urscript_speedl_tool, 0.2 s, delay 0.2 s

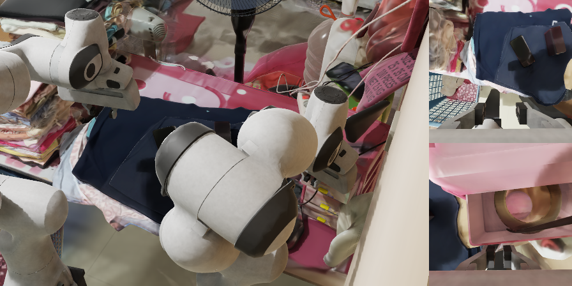R 234 991 844, -1 100 4, 77 4 -64, 11. L -283 908 995, 0 100 -1, 98 0 -22, 41. Camera 1228, 0 72 70, 100 0 0

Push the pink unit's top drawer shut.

speedl(in_tool([0.061, -0.002, 0.004, -0.01, 0.31, -0.11]), a=5) # right
rq_move(219) # right
speedl(in_tool([0.000, 0.000, -0.002, 0.00, 0.00, 0.00]), a=5) # left
rq_move(113) # left
